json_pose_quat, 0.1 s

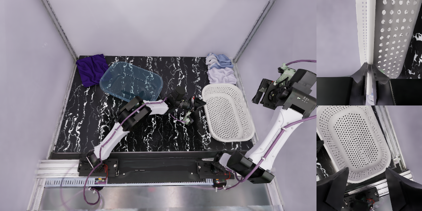R 223 -431 337, 62 -21 -76, -33 -94 0, 65. L 335 -255 94, -18 -97 -18, -5 19 -98, 8. Camera -147 31 958, 47 -3 -88, 1 -100 4
{"right": {"position": [0.223, -0.431, 0.337], "rotation": [0.057, 0.924, -0.159, 0.343], "gripper": 0.065}, "left": {"position": [0.335, -0.255, 0.094], "rotation": [0.084, -0.040, -0.768, 0.634], "gripper": 0.008}}

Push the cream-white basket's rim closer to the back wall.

{"right": {"gripper": 0.066}, "left": {"position": [0.335, -0.256, 0.094], "gripper": 0.000}}
